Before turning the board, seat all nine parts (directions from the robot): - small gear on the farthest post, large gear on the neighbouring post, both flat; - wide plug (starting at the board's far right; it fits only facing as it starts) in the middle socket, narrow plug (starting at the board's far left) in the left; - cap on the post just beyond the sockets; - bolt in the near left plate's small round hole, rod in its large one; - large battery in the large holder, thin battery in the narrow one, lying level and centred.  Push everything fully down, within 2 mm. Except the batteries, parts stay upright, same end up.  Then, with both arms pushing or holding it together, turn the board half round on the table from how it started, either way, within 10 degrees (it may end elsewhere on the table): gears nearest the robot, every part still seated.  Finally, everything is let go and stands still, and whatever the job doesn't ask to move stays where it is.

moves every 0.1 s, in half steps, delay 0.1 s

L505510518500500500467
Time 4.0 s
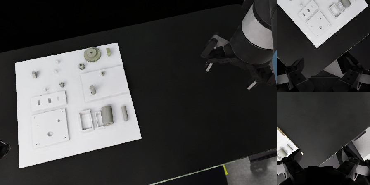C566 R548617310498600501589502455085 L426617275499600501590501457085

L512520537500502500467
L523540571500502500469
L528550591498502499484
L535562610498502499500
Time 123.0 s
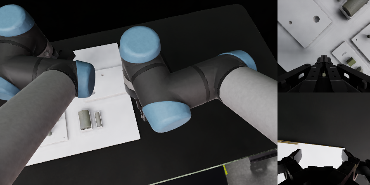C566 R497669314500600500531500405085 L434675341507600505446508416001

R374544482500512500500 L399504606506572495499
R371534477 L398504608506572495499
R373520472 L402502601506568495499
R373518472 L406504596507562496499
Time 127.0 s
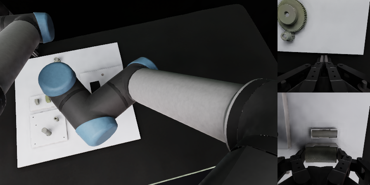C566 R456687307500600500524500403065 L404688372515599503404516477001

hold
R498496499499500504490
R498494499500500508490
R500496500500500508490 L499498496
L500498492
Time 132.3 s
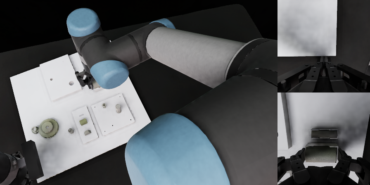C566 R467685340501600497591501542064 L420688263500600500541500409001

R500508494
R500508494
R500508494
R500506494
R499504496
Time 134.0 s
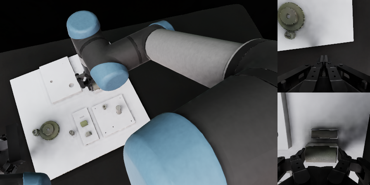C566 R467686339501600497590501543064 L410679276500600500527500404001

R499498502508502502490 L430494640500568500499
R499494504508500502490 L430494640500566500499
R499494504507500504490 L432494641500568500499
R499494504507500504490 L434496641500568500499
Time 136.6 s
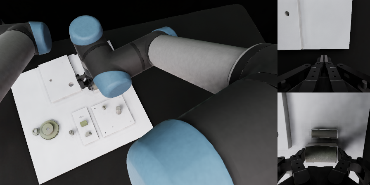C566 R467686340498600503591501542064 L397682357500600501409500458001

L496534493
L497524495
L498512491
L499508487
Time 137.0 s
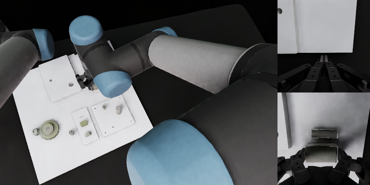C566 R467686340498600503591501542064 L397687356500600501409500458001

R499500502500498500490 L497504480498496501499
R497500503500494500490 L494498477
R493500508500488500490 L486496471500490500499
R488502511500484500490 L478496467500486500499
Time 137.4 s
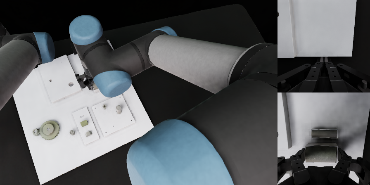C566 R467685340498600503590501544064 L396689354500600500410499456001

R483504514500480500490 L471496456500476500499
R481504515498476499490 L469496449500474500499
R479504517498472499490 L469496441502472501499
R477504516498470499490 L472496440500472500499
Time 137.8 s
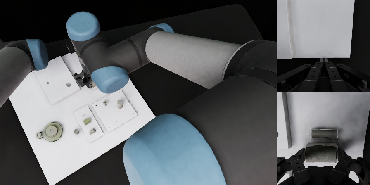C566 R464685343497600503583501555064 L392689346500600499417499445001

R475504514500472500490 L474494438500470500499
R473504513498472499490 L476494439500470500499
R472504511498472499490 L479494436502470501499
R472506511498470499490 L483496435500472500499
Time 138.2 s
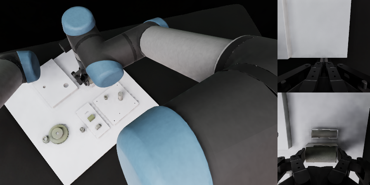C566 R461685346497600503572500569064 L388689336500600499428499431001

R471506508500470500490 L486496433500472500499
R471506508498470499490 L490496435500472500499
R469504506498472499490 L492494435502470501499
R471504506498472499490 L494494434502470501499
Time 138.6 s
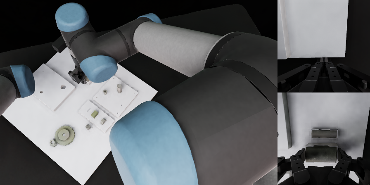C566 R457685349497600502559500581064 L386689325500600499441499419001

R470504504498472499490 L498496435500472500499
R470506504498470499490 L500496434500472500499
R468506501498470499490 L504496435500472500499
R469506499498470499490 L507496433502470501499
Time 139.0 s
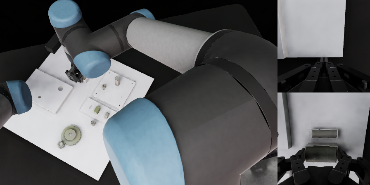C566 R452685351497600502544500590064 L386688314500600499456499410001

R470506497498472499490 L513496435502470501499
R470506497498472499490 L514496435500470500499
R468506495498472499490 L518496437500472500499
R468506495498470499490 L520496437500472500499
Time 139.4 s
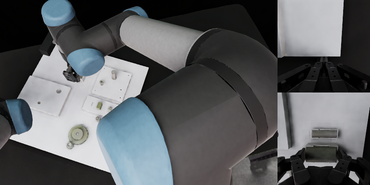C566 R448685352497600501528500596064 L388688303500600499473499404001

R469506493498470499490 L526498439502472501499
R469506493498470499490 L528498439500472500499
R469504491498472499490 L533498443500472500499
R469506491498472499490 L535496444500472500499
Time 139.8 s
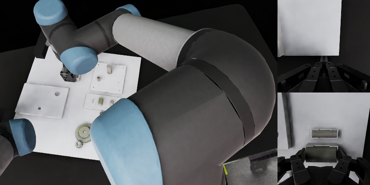C566 R443685352497600501510500599064 L393688292500600499490499400001

R472506490498470499490 L538498447502472501499
R470506489498470499490 L540498447502472499499
R470506487498470499490 L544498448501472498499
R470506487498472499490 L545498451500472500499
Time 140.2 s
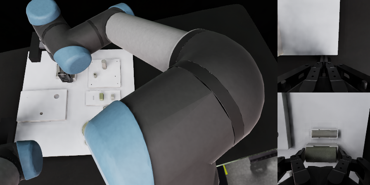C566 R439685351497600500493500600064 L400688283500600500508500400001

R475506486498474499490 L541500458500476500499
R479506488498478499490 L537500465502480501499
R485506487498486499490 L526500474500486500499
R488506490498490499490 L521500479500490500499
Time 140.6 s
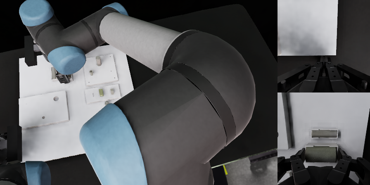C566 R435685350496600500478500598064 L407688276500600500522500402001

R492506491 L510500488
R494506492 L505500491
R496506493
R496506493
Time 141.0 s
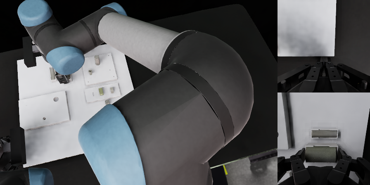C566 R434685350496600499475500597064 L409688274500600499525499403001

R497506495
R499504496
R499502498
hold
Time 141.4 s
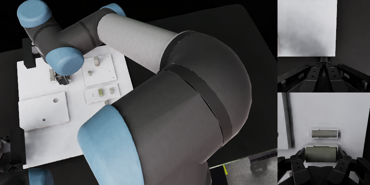C566 R434685349497600499475500597064 L409688274500600500525500403001

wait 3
R500502500501500498490 L495494494
R500504500502500494490 L491490487
R502506501502500494490 L490466485
R502506501502500494490 L491450487
R501504502501500498520 L492424491
R499502502501500498520 L490416491
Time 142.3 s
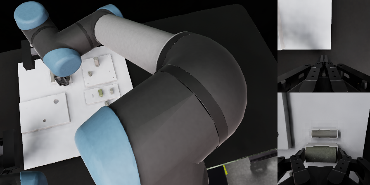C566 R434686349500600499475501597064 L407682271500600499525499403001

R501480502500500500520 L490408491
R501462502501500498513 L490410491
R504430501 L492424493
R503410503 L493438496
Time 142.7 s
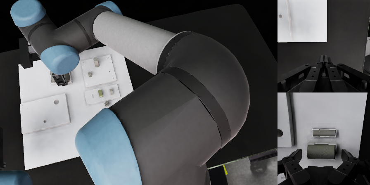C566 R434682349500600499475501597084 L406667269500600499525499403001

R504396501 L496466499
R501396502 L498484501
R504418501 L499498504
R504436501 L499498504
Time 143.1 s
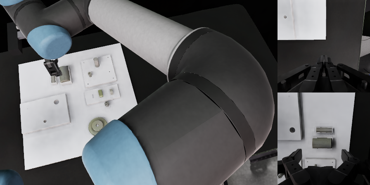C566 R434665349500600499475501597084 L405661269500600500525499403001

R504468501
R501484502
hold
hold
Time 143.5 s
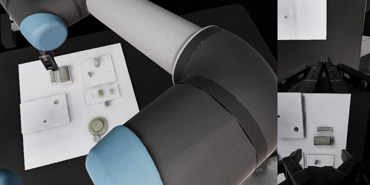C566 R433659349500600500475500597084 L405661269500600500525500403001

R504502501
R504502501
hold
hold
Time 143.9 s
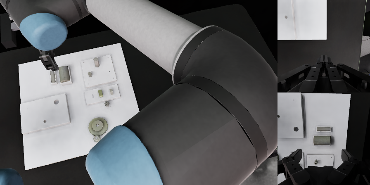C566 R434659349500600500475500597084 L405661269500600500525500403001

hold
hold
hold
hold
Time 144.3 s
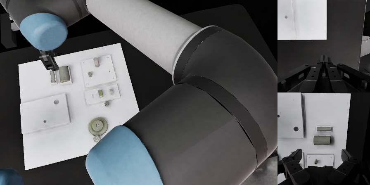C566 R434659349501600500475500597084 L405661269500600500525500403001

hold
hold
hold
hold
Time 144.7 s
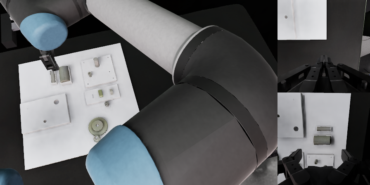C566 R434659349501600500475500597084 L405661269500600500525500403001

done
